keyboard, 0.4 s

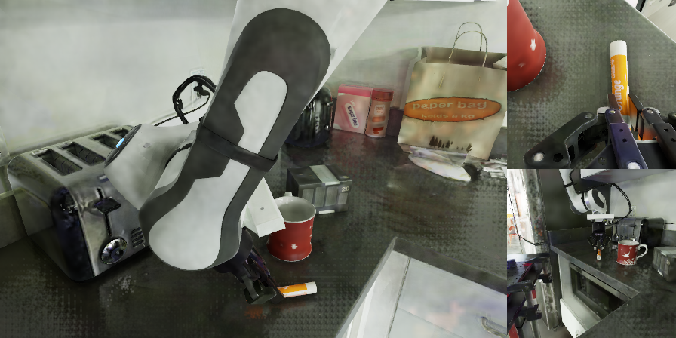R 42 438 423, 58 81 13, 20 2 -98, 16. Camera 460, 1 45 89, 100 -2 0

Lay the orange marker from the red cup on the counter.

> a1 x16
